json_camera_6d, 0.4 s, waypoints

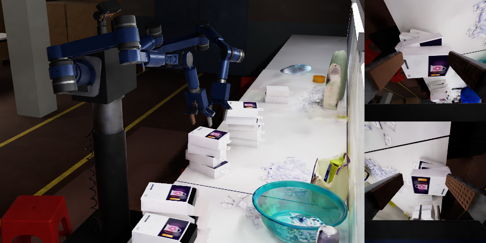R 90 14 1897, 21 81 55, -86 -11 49, 75. L 167 -10 2081, -13 99 5, 84 14 -52, 75. Camera 946, 0 -94 -34
{"right": {"position": [0.090, 0.014, 1.897], "rotation": [-0.458, 0.575, -0.678, -0.864, -0.111, 0.490], "gripper": 0.075}, "left": {"position": [0.167, -0.010, 2.081], "rotation": [0.519, 0.026, 0.854, 0.844, 0.140, -0.518], "gripper": 0.075}}

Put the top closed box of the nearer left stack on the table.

{"right": {"position": [0.079, 0.029, 1.934], "rotation": [-0.494, 0.583, -0.645, -0.852, -0.174, 0.494], "gripper": 0.075}, "left": {"position": [0.167, -0.010, 2.081], "rotation": [0.518, 0.026, 0.855, 0.845, 0.138, -0.517], "gripper": 0.075}}
